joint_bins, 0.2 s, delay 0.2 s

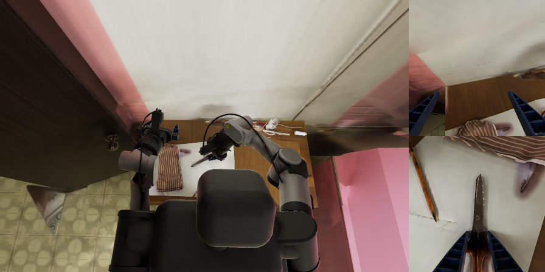R joints -60 -23 61 -54 90 -69 0, 344 17 14, -27 42 -86, 84 54 0, 28. L joints -5 10 5 -137 -163 -82 -87, 431 216 218, 78 -13 -61, -17 -99 -1, 101. Camera 41 23 1220, 32 2 -95, 2 -100 -1

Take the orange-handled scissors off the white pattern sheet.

124 115 126 102 127 120 146 0 128 128 128 128 128 128 128 255
